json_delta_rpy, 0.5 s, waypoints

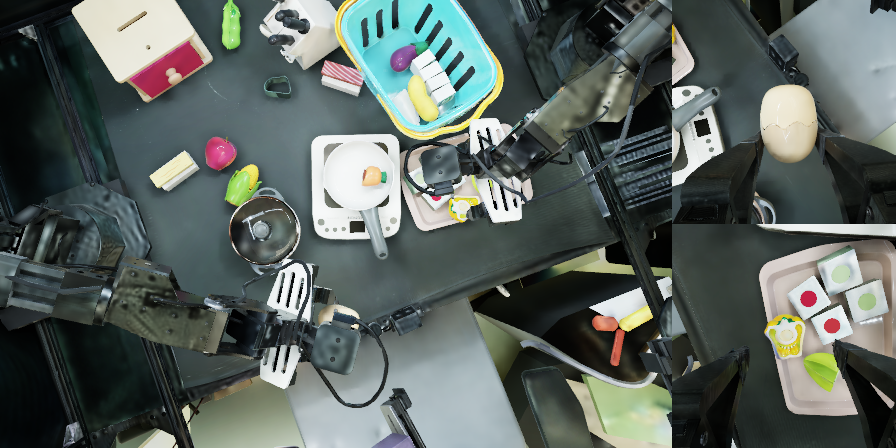R -151 -159 108, -12 25 -96, 96 -23 -18, 64. L -248 109 186, -28 -48 -83, -84 54 -3, 38. Camera -175 61 859, 7 -1 -100, -36 -93 -1

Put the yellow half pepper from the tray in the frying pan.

{"right": {"position": {"x": -5.0, "y": -22.6, "z": -14.1}, "rotation": {"roll": -1.5, "pitch": -0.5, "yaw": 0.2}}, "left": {"position": {"x": 1.3, "y": -3.1, "z": 0.7}, "rotation": {"roll": -0.1, "pitch": 0.0, "yaw": 0.1}, "grip": 0.00}}
